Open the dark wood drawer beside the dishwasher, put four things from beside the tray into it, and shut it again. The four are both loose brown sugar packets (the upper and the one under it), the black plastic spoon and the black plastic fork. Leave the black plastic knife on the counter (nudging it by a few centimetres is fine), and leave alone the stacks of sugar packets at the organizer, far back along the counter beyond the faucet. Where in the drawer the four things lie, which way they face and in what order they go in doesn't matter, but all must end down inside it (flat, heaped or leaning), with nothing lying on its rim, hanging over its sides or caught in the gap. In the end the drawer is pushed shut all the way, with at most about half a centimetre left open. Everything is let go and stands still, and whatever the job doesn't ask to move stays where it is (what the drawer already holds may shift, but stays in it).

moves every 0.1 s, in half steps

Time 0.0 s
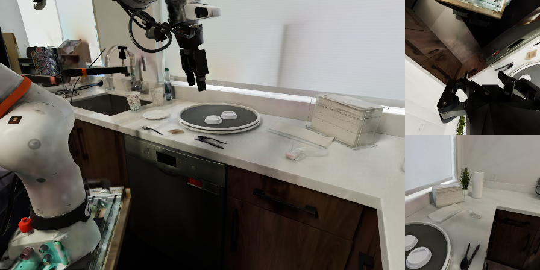C524 R495539414514599502466503594088e379473357

R516526497508506500460
R532550497517512501460
R546570495525516501460
R552582493530520502467
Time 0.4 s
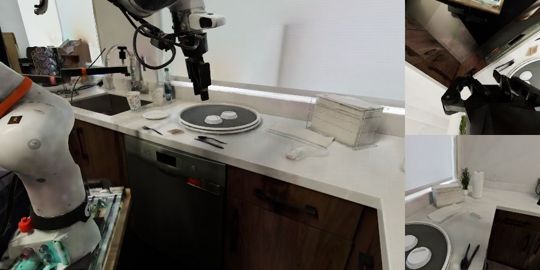C524 R500546414515599508470496595058e381472357

R554586492532522501477
R554584492532520501487
R554582492531520499500
R556580492531518499500
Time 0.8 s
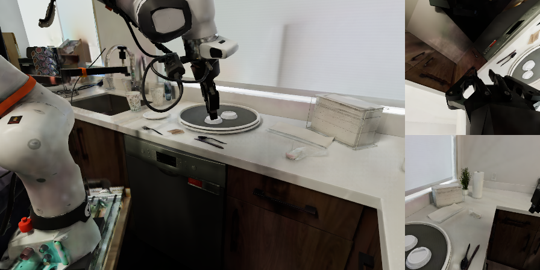C524 R507558413516596522481481596040e388469358

R554580492529518500500
R554580492529518500500
R555582496531518499500
R556580498531516499500
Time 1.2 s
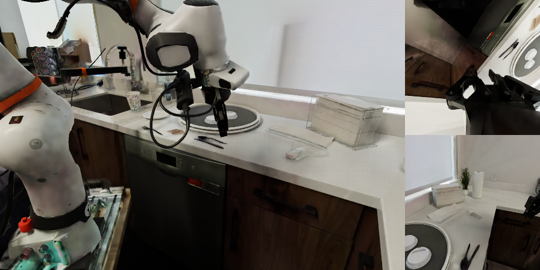C524 R515570412519592534491467594040e397467358

R556582498529516500500
R557584496529518500500
R559584495527518498500
R560584493527518498500
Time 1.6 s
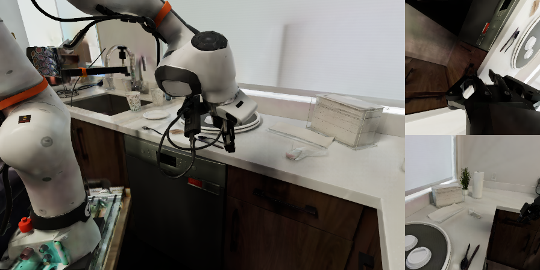C524 R522582411522586547501452588040e412465359

R565582493525518499500
R571578494524516497500
R577580494524518497500
R577582494524518497500
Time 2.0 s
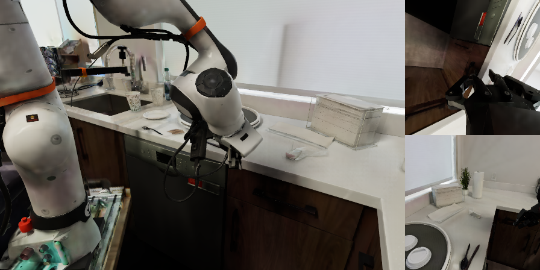C524 R529594410527579556510440580040e427466364

R576582496527516498500
R578582496526516496500
R580584495528516496500
R581582491526518496500
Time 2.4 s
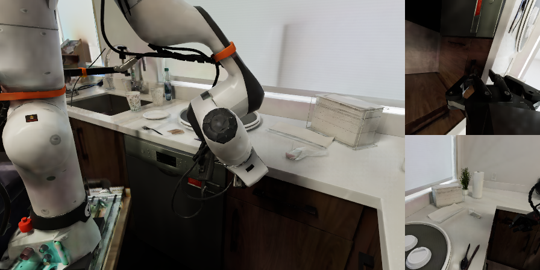C524 R535605410531571563516431571040e440470371

R580584489528518496500
R580584487528518496500
R576580488526518496500
R561562488520514496500
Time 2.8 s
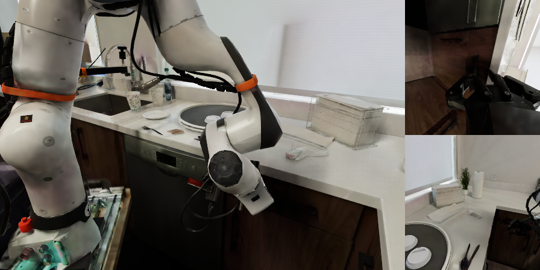C524 R544618408538561569523421557040e457479377

R554552492515512495500
R549540496515510495500
R545532497515508495500
R541528496513508494500
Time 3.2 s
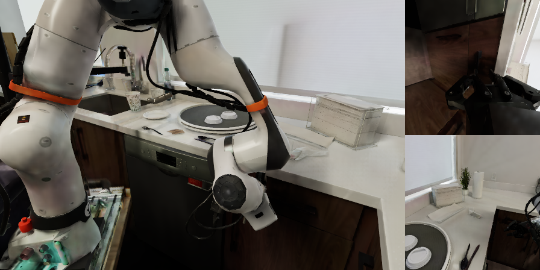C524 R549624407541557571526418551040e465485379

R537526497511508495500
R531522499509506495500
R527518500509506495500
R527514500509506495500
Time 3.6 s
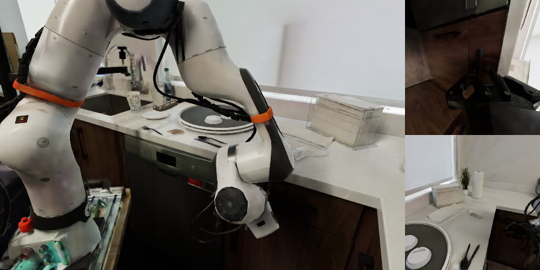C524 R552628407543554572527416546040e469489380

R527514498509506495500
R525512499509506495500
R520508498507504496500
R516504499505502494500
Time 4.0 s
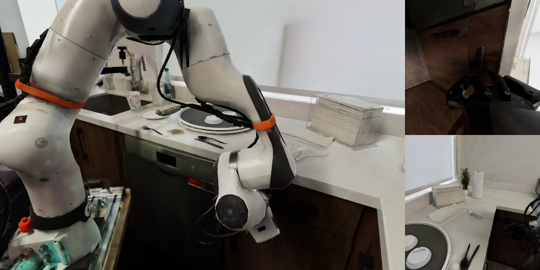C524 R553630407544552573528415544040e472491380

R515500500503502495500
R515496502503502495500
R513496502503502495500
R513496500503502495500
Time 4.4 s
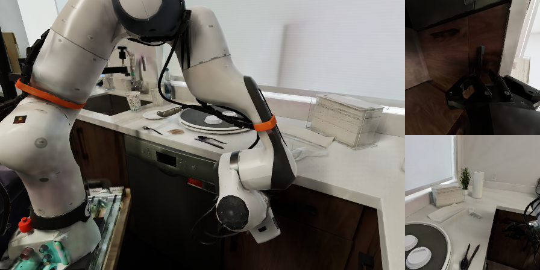C524 R554630407545552573528414543040e472492380

R510498499
R506500498
hold
hold
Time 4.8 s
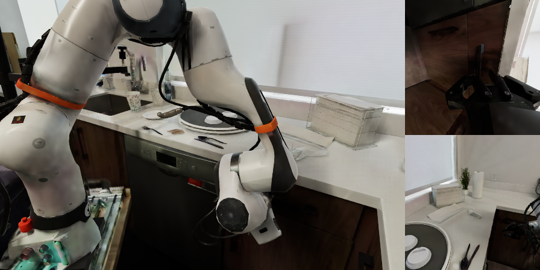C524 R555630407546550573527414542040e473492379

hold
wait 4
R513514521
R528530544
R536542558
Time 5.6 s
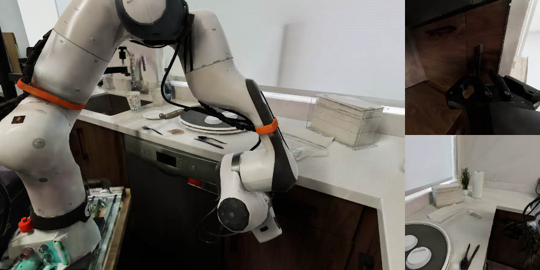C524 R556630409547549574526413541040e473493379

R531544549
R527546542
R526542532494500502500
R525538528494502502500
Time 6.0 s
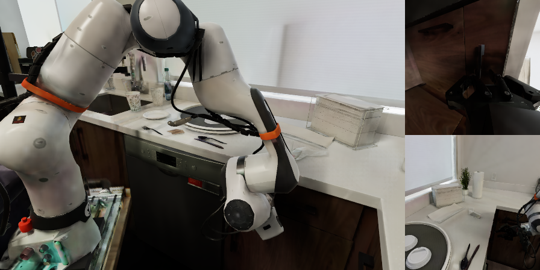C524 R561635417546547575526412540040e477499383

R522532525492502502500
R517530522492500502500
R514524519492500502500
R513522515492500502500
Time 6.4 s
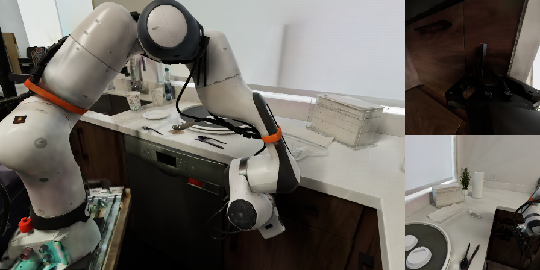C524 R563638421547547575525412540040e479502385

R512522513493500504500
R510520514493502504500
R510520514493502504500
R507518510495502504500
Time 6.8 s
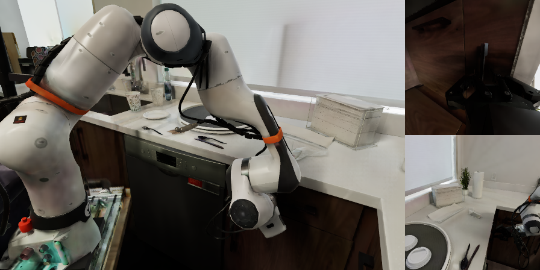C524 R565640423547547575525412540040e480504385

R504514505495502504500
R502512501495502504500
R500510500495502504500
R500508500495500504500
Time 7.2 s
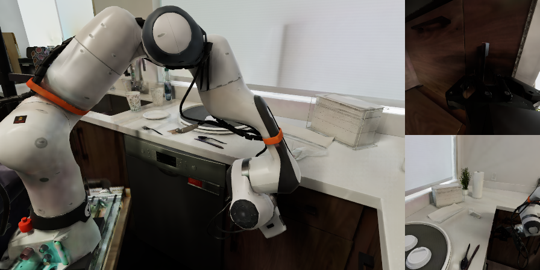C524 R565641423547547575525412540040e480505386

R500508500495500504500
R500506500495500504460
R498506501495500504460
R498504501497500503464
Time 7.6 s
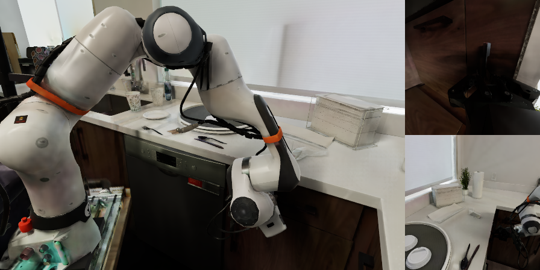C524 R565641423546550573526413542021e480505386

R500500500499500502474
R501500498501500502485
R499500496501500502486
R499500496501500502486
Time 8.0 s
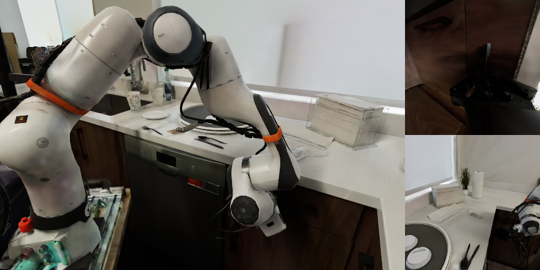C524 R565641424546550573526413543014e480505387

R499500496501500502486
hold
hold
hold
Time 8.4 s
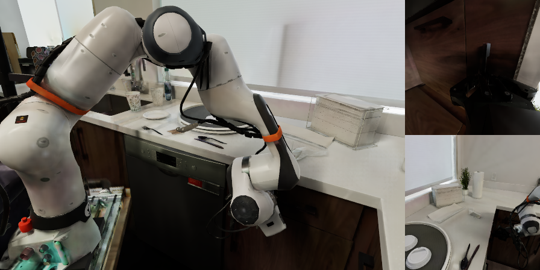C524 R565641424546550573527413542014e480505387

hold
hold
hold
hold
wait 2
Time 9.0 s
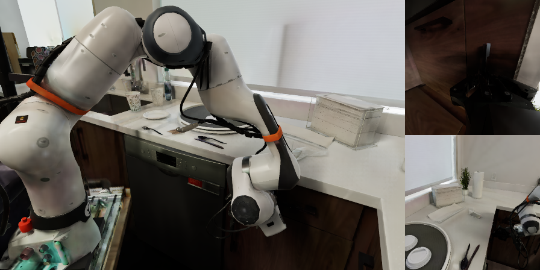C524 R565641423546550573527414542014e480505387

hold
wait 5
R492500486
R486500473
R470500448
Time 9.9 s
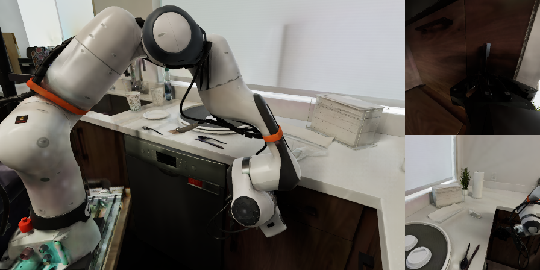C524 R565641423545550574527413542014e480505386

R456500428
R444500408
R436500398
R436500396
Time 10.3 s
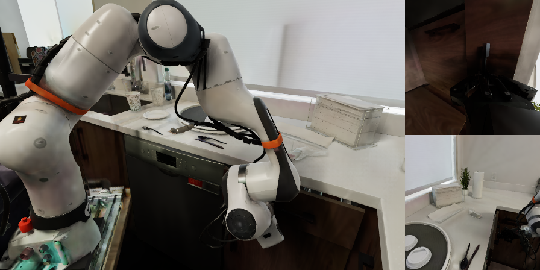C524 R560641415544549575527413541014e480503384

R436500396497504497490
R439500399497504497490
R441500405495504497490
R443500406495504497490
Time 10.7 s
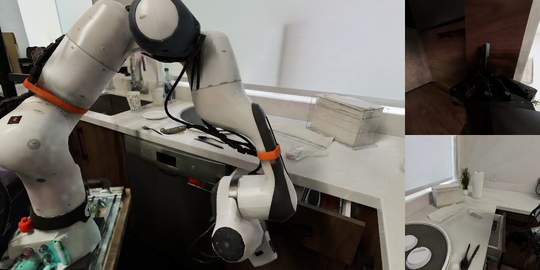C524 R550641399544549575527413541014e479500377

R443500406495504497490
R444500408497504497490
R444500408497504497490
R444500408497504497490
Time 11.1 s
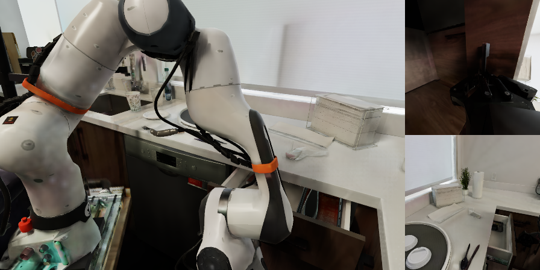C524 R542641387544550575528413541014e479499371

R447500413497504497490
R460500437497504497490
R467500445497504497490
R472500456496502495490
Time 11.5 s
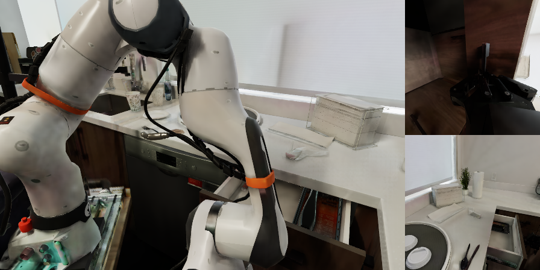C524 R536641377545550574528413541014e479498366

R477500463496502495490
R480500466496502495490
R481500470496502495490
R484500474496500495490
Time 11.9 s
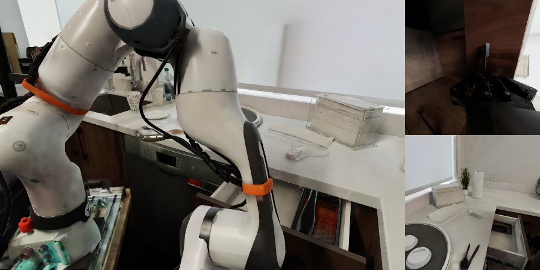C524 R533641372545550574529413541014e479498364

R484500475
R487500477
R487500479
R488500481
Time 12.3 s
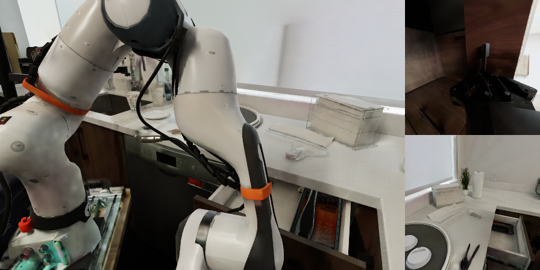C524 R532641370545550574529413541014e479498363

R492500486
R495500491496500495490
R496500495496500495490
R499500496496500495490
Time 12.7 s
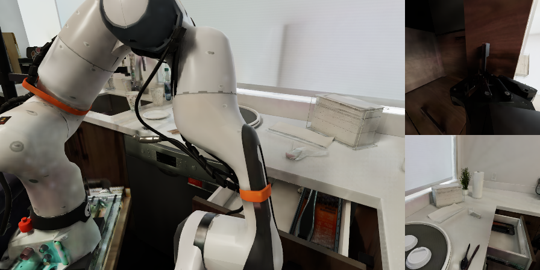C524 R531641369545550574529414541014e479498362

R499500496496500495490
R499500496496500495490
R499500496
R499500496
hold
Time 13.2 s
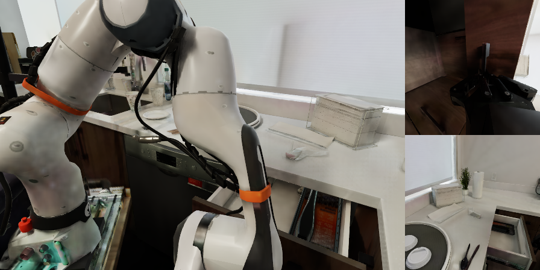C524 R531641368545550574528414542014e479498362

hold
hold
R499500498499500496526
R499500498499500496526
R499500498499500496525
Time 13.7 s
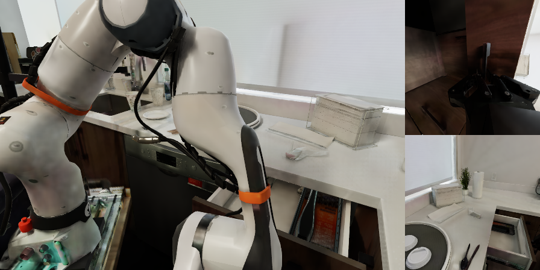C524 R530642367545550573528414542029e479498362

R501498504499500496515
R503496510499500496506
R504496513
R506494513
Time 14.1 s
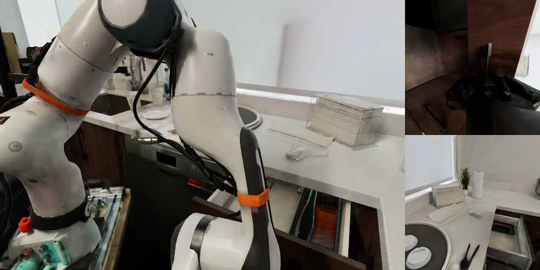C524 R530642367546550573527414543040e479498361

R505494511
R506494507
R507494502
R506496498
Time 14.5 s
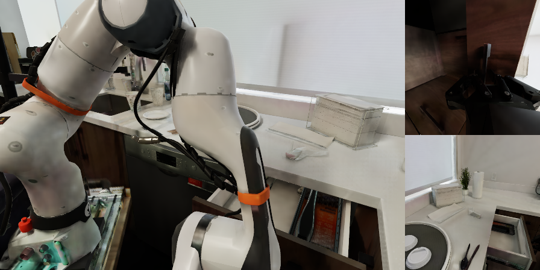C524 R531642368546550574527413542040e479498361

R502496499
R487482479
R472468460
R467428460490500507500
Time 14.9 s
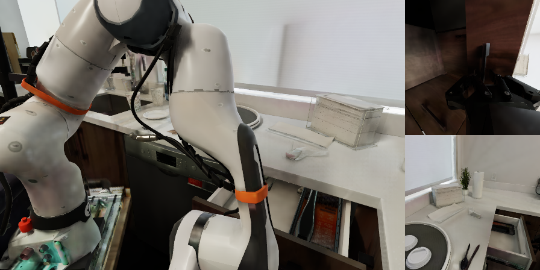C524 R530640366547551572527414543040e476495361

R464392469481498514500
R469362501473498521500
R475340535469498524500
R477358571473498523482
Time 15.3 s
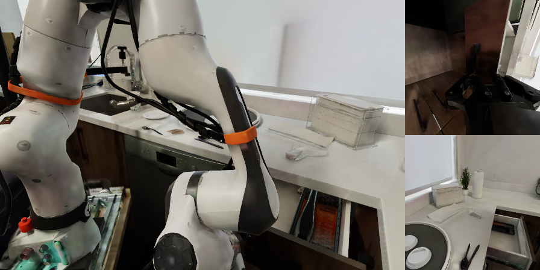C524 R527625363541566563534425557038e459480363

R474384589478500519482
R472416590482500518486
R470450590484500517500
R477470590484500517500
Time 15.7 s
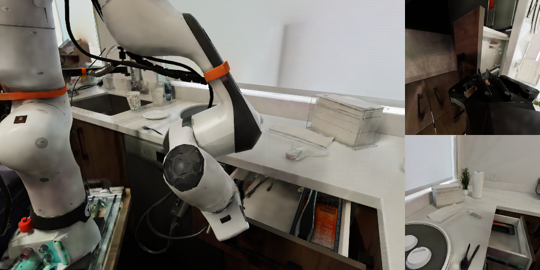C524 R524613377537575555539434564022e438469363

R481480591486500515500
R486486594486500515500
R490486595486500515500
R492488594488500514500
